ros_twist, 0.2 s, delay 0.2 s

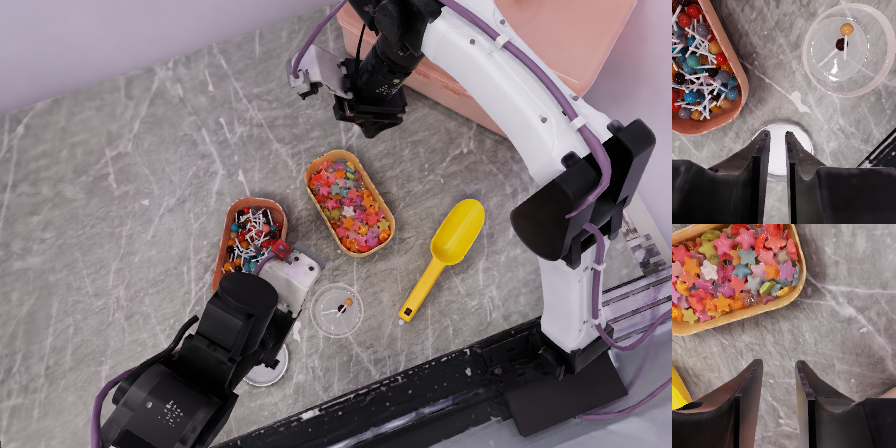R 414 -147 152, -1 45 -89, 98 -16 -9, 25. L 195 72 142, 33 -42 -84, -79 -61 0, 13. Camera 146 -8 752, 23 -7 -97, -35 -94 -1

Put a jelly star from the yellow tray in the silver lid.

right_twist: {linear: {x: -0.004, y: 0.015, z: -0.032}, angular: {x: -0.14, y: -0.14, z: 0.39}}
right_gripper: {position: 0.025}
left_twist: {linear: {x: 0.011, y: 0.143, z: 0.008}, angular: {x: 0.04, y: 0.06, z: 0.46}}
left_gripper: {position: 0.012}
